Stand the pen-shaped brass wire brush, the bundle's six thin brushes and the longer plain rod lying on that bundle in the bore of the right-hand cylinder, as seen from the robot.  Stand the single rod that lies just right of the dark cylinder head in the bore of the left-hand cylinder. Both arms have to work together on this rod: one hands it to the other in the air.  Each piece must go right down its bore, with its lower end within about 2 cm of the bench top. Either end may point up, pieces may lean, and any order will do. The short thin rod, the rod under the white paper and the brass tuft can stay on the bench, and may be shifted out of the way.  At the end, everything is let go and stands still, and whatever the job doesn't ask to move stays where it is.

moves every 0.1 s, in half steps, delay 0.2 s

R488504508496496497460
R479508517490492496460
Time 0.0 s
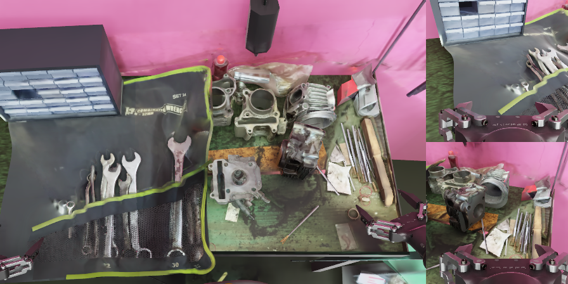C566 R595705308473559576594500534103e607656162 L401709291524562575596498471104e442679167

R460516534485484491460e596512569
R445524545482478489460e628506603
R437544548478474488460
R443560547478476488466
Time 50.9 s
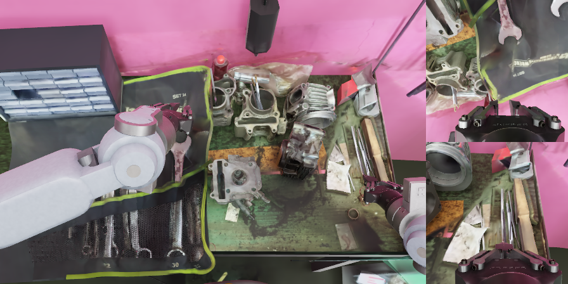C566 R600728326497576565600498507000e659613235 L490681352518572567404499527020e393630266

R489472504
R493488503
hold
hold
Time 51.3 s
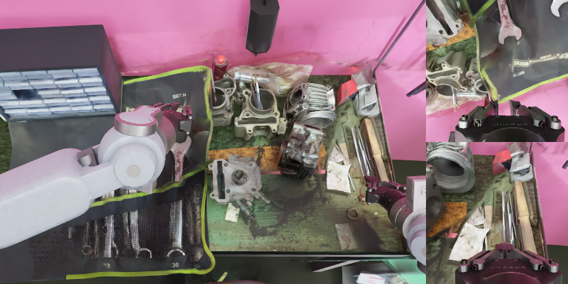C566 R600724325497577564600499507000e659612231 L490681352518572567404499527020e393630266

hold
R502502502500500500514
R503506505500500500514
R503508505500500500511
R505512505
R505514505
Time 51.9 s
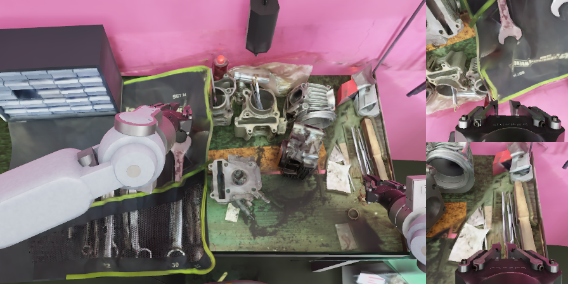C566 R600724326497577564600499507011e659612232 L490681352518572567404499527020e393630266

R506512503
R504512501
R502516498
R502512498
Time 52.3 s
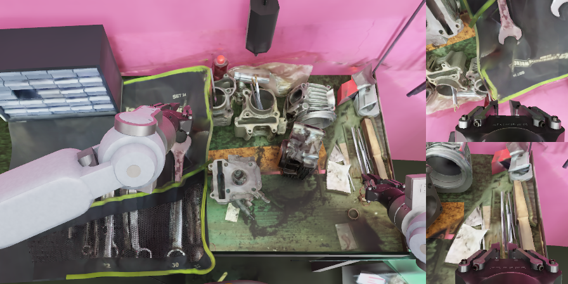C566 R600726327497577564600499507012e659613234 L490681352518572567404499527020e393630266

R502510498
R500508498
R500510498
R502512498
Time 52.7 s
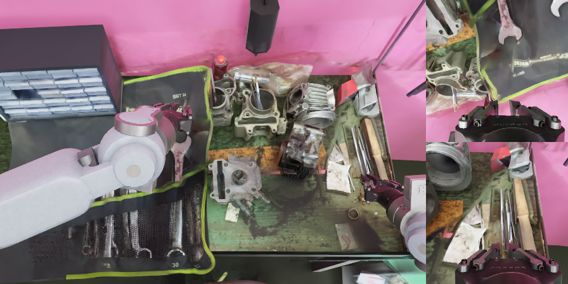C566 R600728327497577564600499507012e659613235 L490681352518572567404499527020e393630266

R503514496
R500500500500500500500
R500500500
hold
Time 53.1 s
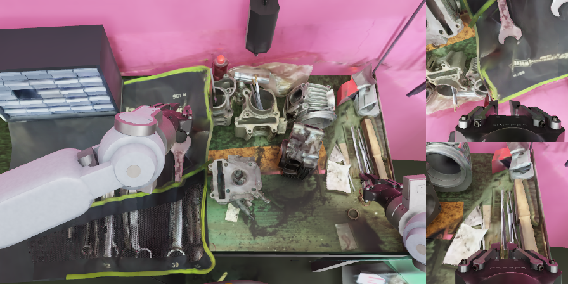C566 R600728327496576565600499507012e658613237 L490681352518572567404499527020e393630266

hold
R500500502
R500502502
R500502502500500500487
R502504500500500500487
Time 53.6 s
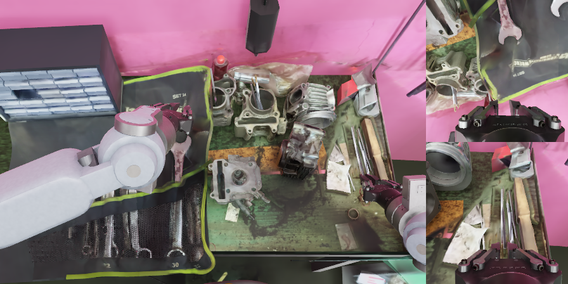C566 R600728327496576564600499507012e658613237 L490681352518572567404499527020e393630266

R502502500500500500493
R502502500500500500494
R502502498500500500494
hold
R500490498
R500478498
R494466501
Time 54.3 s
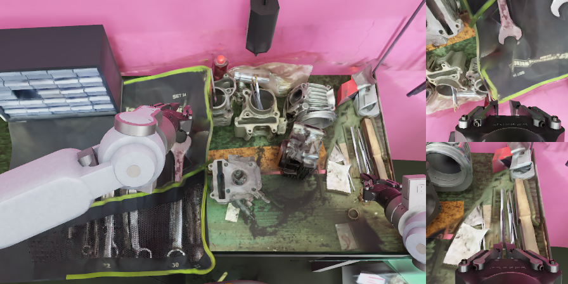C566 R600728327496576565600499507006e658613237 L490681352518572567404499527020e393630266

R489458504
R491472503
R493486503
hold
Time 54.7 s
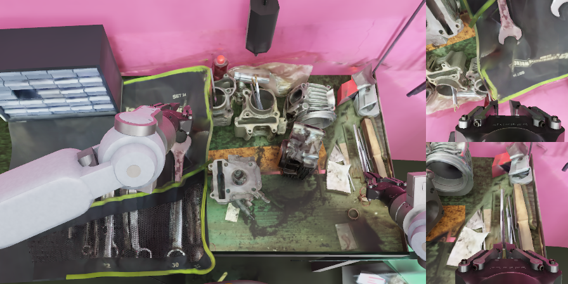C566 R600723327496577564600499507006e659613232 L490681352518572567404499527020e393630266

hold
hold
hold
hold
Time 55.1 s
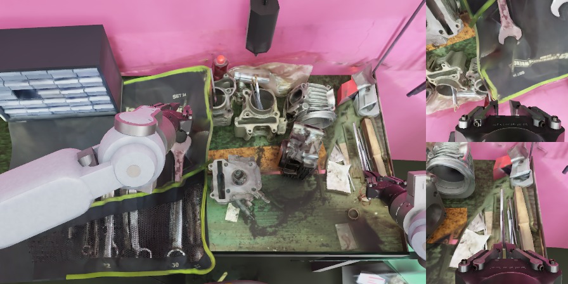C566 R599722327496576565600499507006e659612230 L490681352518572567404499527020e393630266

R500482500501494496494
R498462500503490494494
R494428501506482491494
R490408498506474489494
R482382509510460479494
R478372512511450469494
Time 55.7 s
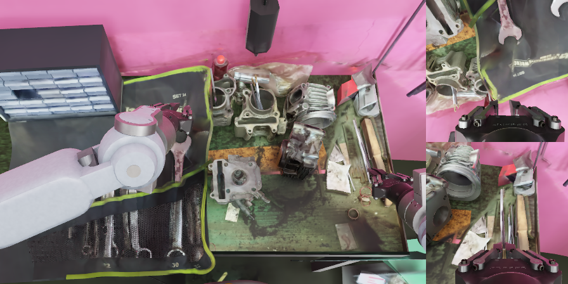C566 R599713327494576565598493517006e658612221 L490681352518572567404499527020e393630266

R466384522513442462494
R460406530514436456494
R453428535514434452494
R456444533514436452494
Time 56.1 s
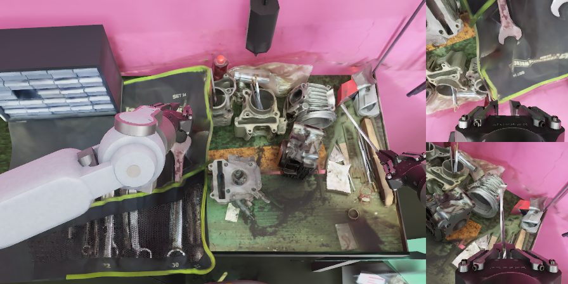C566 R594690330487573567580469551006e656613209 L490681352518572567404499527020e393630266

R452450530512436451494
R456450533512438451494
R455448537514436452494
R455448537514436452494
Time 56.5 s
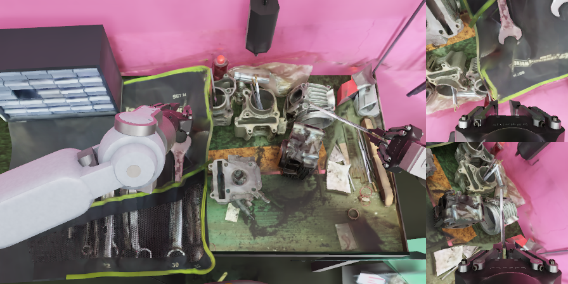C566 R585678336482573566533441574006e658612219 L490681352518572567404499527020e393630266

R455450537514438452494
R455450539516436452494
R452456542518436452494
R452462544520436455494
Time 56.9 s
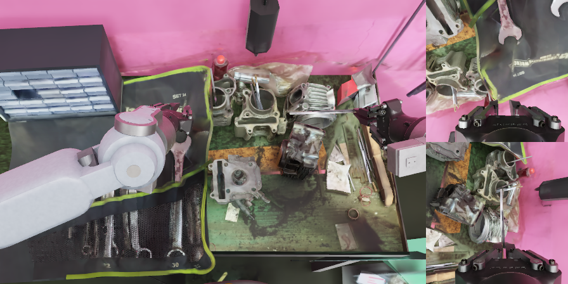C566 R575668343477573564474432569006e659613233 L490681352518572567404499527020e393630266

R443470545524436457494
R445476547525436460494
R439486546525434460494
R439490548527434462494
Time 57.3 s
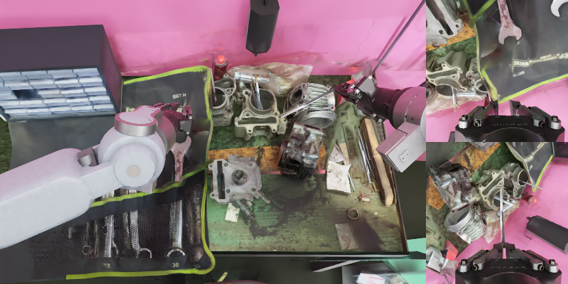C566 R564660351470571563427440533006e657613248 L490681352518572567404499527020e393630266

R435494548529434464494
R437496548529436462494
R439498548527436462494e470478570
R437496550527434462494e465472571
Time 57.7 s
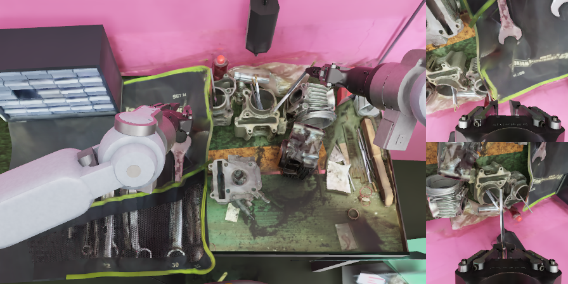C566 R550657360459568560409462481006e653612261 L490681352518572567404499527020e393630266

R447514550525440464494
R449534548522446467494
R471568529510470479494
R491586517497492491495e479480527
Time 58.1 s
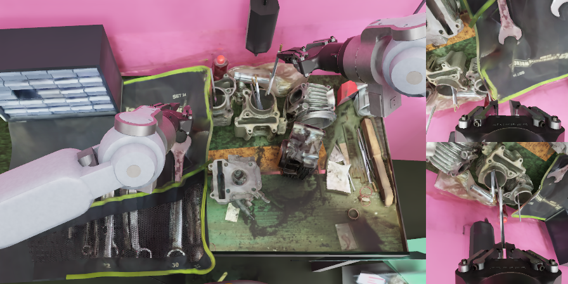C566 R536658369450569553424494436006e646608275 L490681352518572567404499527020e393630266

R501592506495500495495e485474518
R505580507497500495495
R503578505497500495495
R502584502495500495500
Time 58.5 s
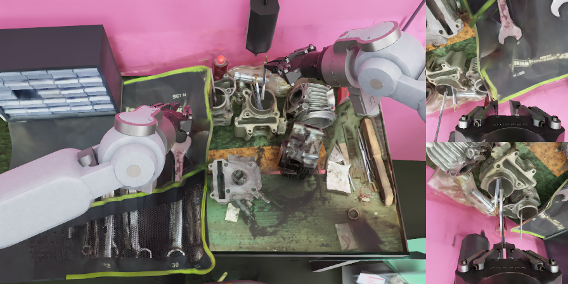C566 R533673372450571549430500429005e641606281 L490681352518572567404499527020e393630266

R502576500e482494521
R504566503496502497500e482488519
R506546503
R503530505
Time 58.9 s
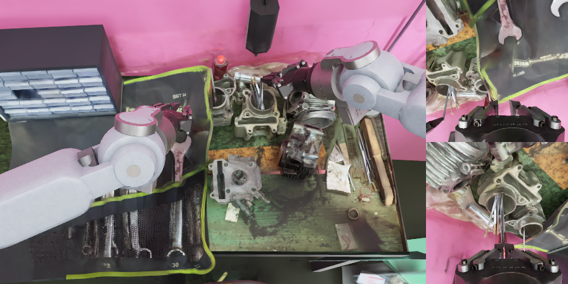C566 R533687372451573547430499429003e639607285 L490681352518572567404499527020e393630266

R506520503
R504512501
R504506503
R504504503
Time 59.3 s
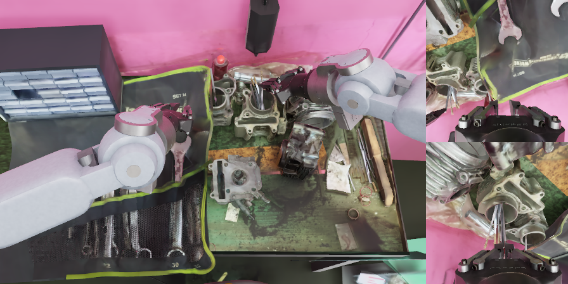C566 R533692372452574547430499429003e638607286 L490681352518572567404499527020e393630266

R504504503
R504504503
R502504500
hold
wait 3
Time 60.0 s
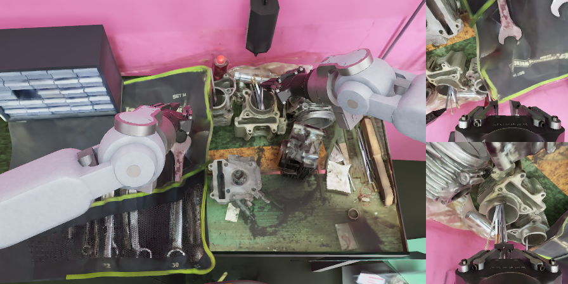C566 R533692373452574547429499429003e638607286 L490681352518572567404499527020e393630266

R500502500500500498514
R500502500500500498514
R500500498500500500512
hold
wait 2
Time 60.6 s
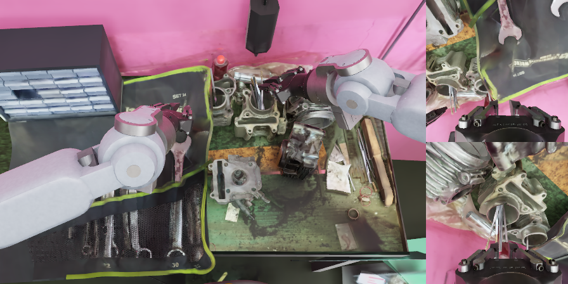C566 R533693373453574547429500429016e637607287 L490681352518572567404499527020e393630266

hold
R508486491495508503500
R517472483490516508500
R531460473485532518494
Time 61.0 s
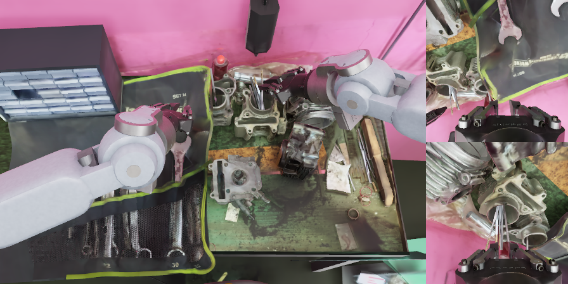C566 R534692372453574547428499430016e638607285 L490681352518572567404499527020e393630266

R543460465481546525494
R548478460478556535500e543502436
R550496460475564540500e540506436
R556510459473568540500
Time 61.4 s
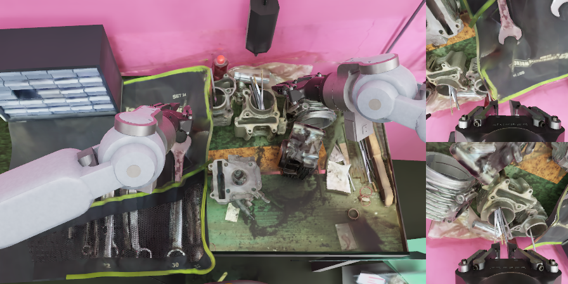C566 R541686367455574551414480453012e645608277 L490681352518572567404499527020e393630266

R554510459473566540500
R552510458471566540500
R554508461473568540500
R554508461472568542500
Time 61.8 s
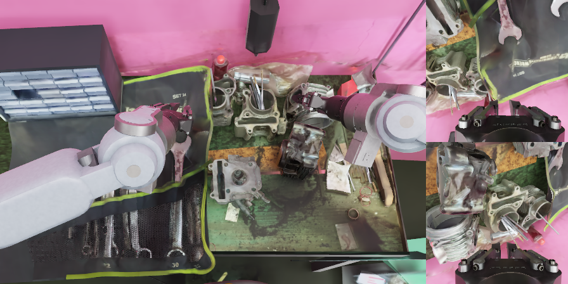C566 R553688359460572557414449504011e652610264 L490681352518572567404499527020e393630266

R554512459472566542500
R555512463474566542500
R554514461476566543500
R555520461478568543500
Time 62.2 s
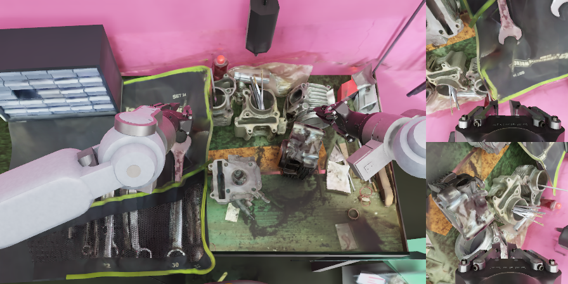C566 R564690352468573561448433553011e656612251 L490681352518572567404499527020e393630266

R553524463480568543500
R553530463482568546500
R555536461484568546500
R558540459484568544500
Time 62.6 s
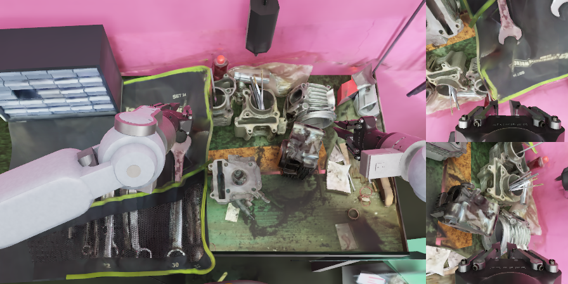C566 R575693345475573564504435576011e658613239 L490681352518572567404499527020e393630266

R555542461484568544500
R555540461486568546500
R555540461486568546500
R555540461486570546500
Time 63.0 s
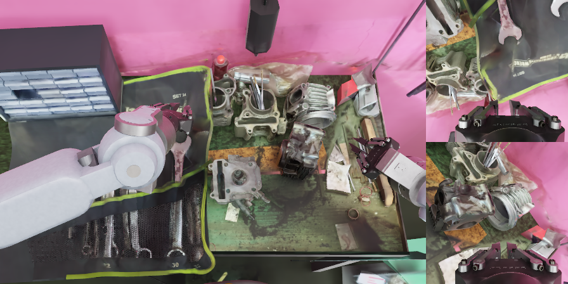C566 R586701338483573567560454565011e659612229 L490681352518572567404499527020e393630266

R555538465488570545500
R553552465489562541500
R550564468489556539500e498510479
R543568477492534521500e500510502
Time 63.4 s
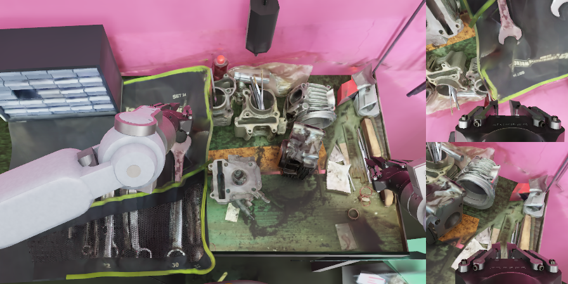C566 R597709330492575566595485529011e658612222 L490681352518572567404499527020e393630266

R526560492497512506500
R513546498
R511538494
R509518497
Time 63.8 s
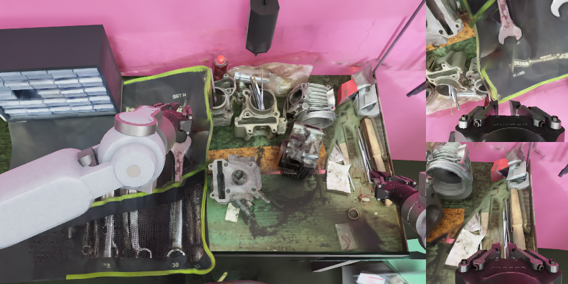C566 R603721326494576564600500509011e659612223 L490681352518572567404499527020e393630266

R504508499
hold
hold
hold
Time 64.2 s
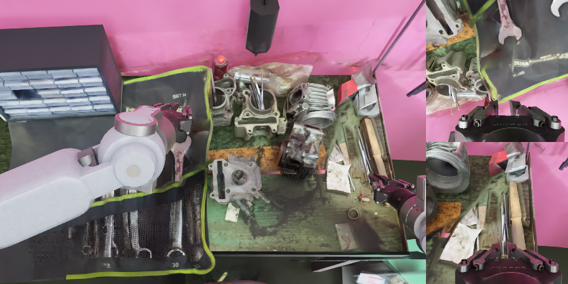C566 R604724326495577564600499509011e659612226 L490681352518572567404499527020e393630266

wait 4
R502510500
R504520501500498500500
R505524497
R505522497
R501516496
R501512496
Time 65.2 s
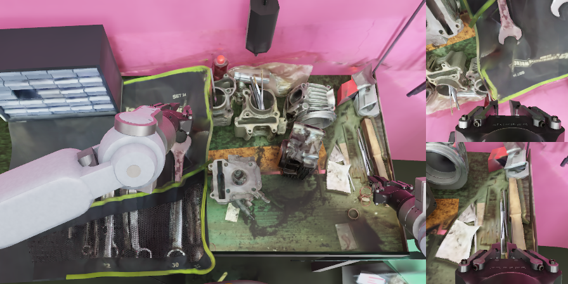C566 R604728326494577564600499510011e659612228 L490681352518572567404499527020e393630266

R501508496
R503510494
R503510492498500498489
R503508492498500498489
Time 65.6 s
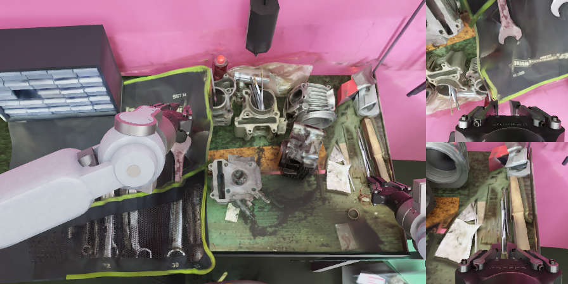C566 R604729326494576565599500510011e659612230 L490681352518572567404499527020e393630266

R506508491498500500495
R506508491
R506508491
R505508493
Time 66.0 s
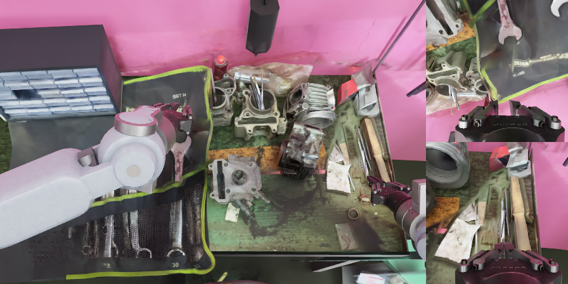C566 R604729326493576565599499511003e659612231 L490681352518572567404499527020e393630266

R505496493497502495497
R503484492497502493497
R497478495501500472497
R487474502506498454497
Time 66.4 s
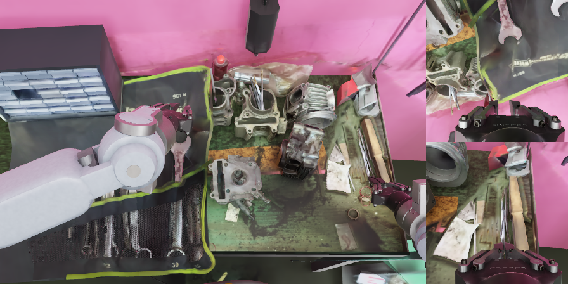C566 R605729325496577564599497510003e659613232 L490681352518572567404499527020e393630266

R467478500505494458497
R472486495504496466497
R482492499503498484497e483500574
R486498500e493494531
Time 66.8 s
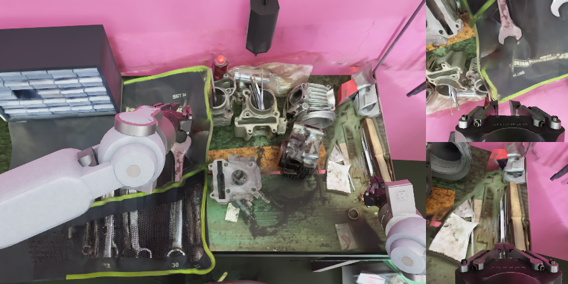C566 R605725325518573566595469509003e657614245 L490681352518572567404499527020e393630266

R497494504
R495494505
R495496503
R495494505
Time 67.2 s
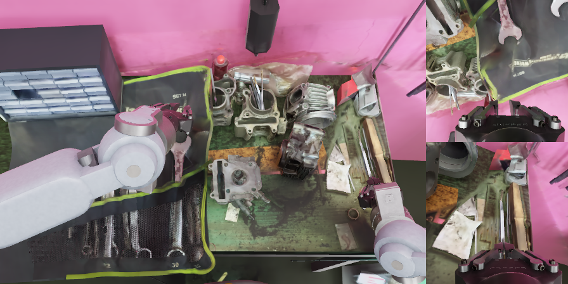C566 R604725324521572566593465509003e655614253 L490681352518572567404499527020e393630266

R495496503
R496496501
hold
hold
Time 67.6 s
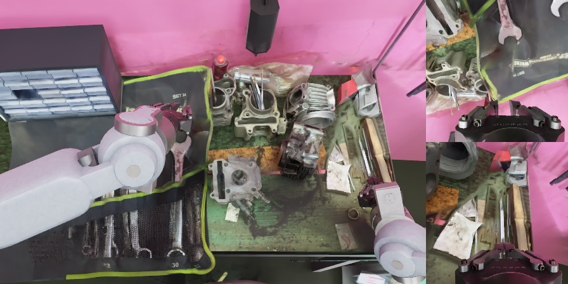C566 R603725325520572567593465509003e655613253 L490681352518572567404499527020e393630266

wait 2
R501482506501494496497
R502462511499488494497
R504432515499480492497
R504408521500474490497
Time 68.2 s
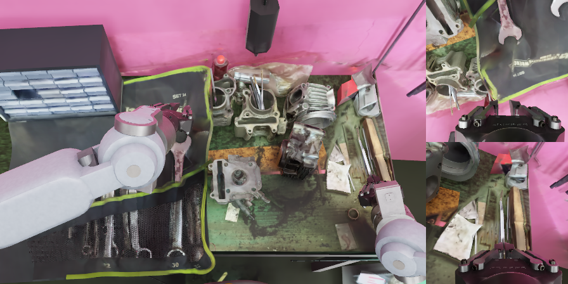C566 R603722325519572567592463512003e656613249 L490681352518572567404499527020e393630266

R497386532501462482497
R489372541502450476497
R472384546502440468497
R459402548501434460497
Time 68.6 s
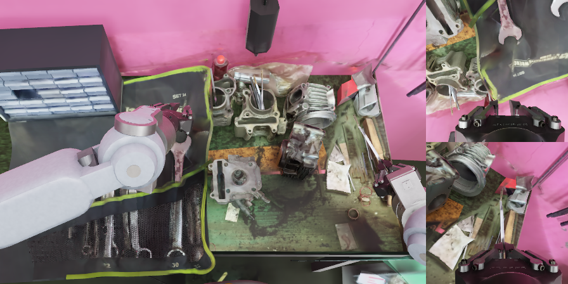C566 R603704330510571570581454536003e659614226 L490681352518572567404499527020e393630266

R433426545500416453497e502440533
R450452530498436463497e500466524
R483482513498472479497
R502504500497496495497
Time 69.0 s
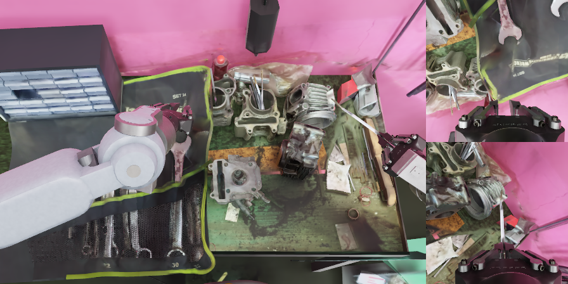C566 R595686338495568573549438561003e658608221 L490681352518572567404499527020e393630266

R504506499
R504504499
R502504498
R502506498
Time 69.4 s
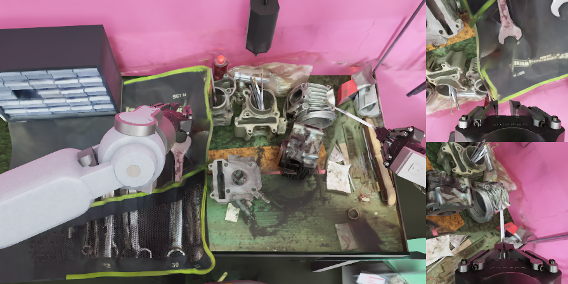C566 R594685339493569572541436565003e658607222 L490681352518572567404499527020e393630266

R502504498
hold
hold
hold
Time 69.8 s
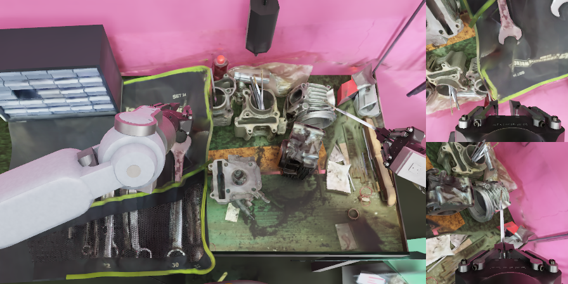C566 R594685339493569572541436565003e658607223 L490681352518572567404499527020e393630266

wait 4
R493492507501490492497
R483482515502480486497
R469466527504466478497
R459456536503454472497
R451444546504442464497
R448436554507436459497
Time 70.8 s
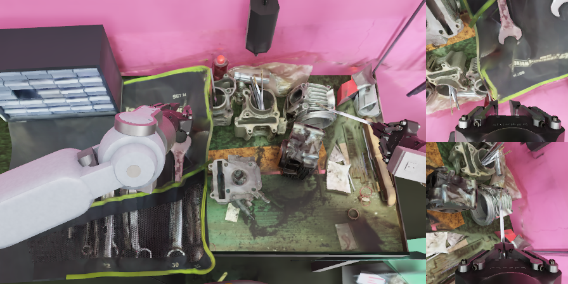C566 R590682342489570570520432571003e658608226 L490681352518572567404499527020e393630266

R446432556509434459497
R444434553507434459497
R444438553511434457497
R440442553515434458497e483488584
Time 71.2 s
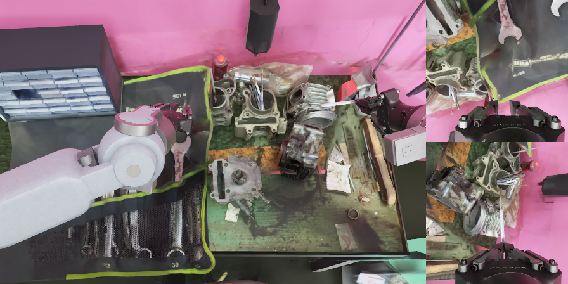C566 R578671351478573564466432565003e658613238 L490681352518572567404499527020e393630266

R440456544519434461497e481476574
R438458542524432457497
R434466539527434462497
R429480532529434464497
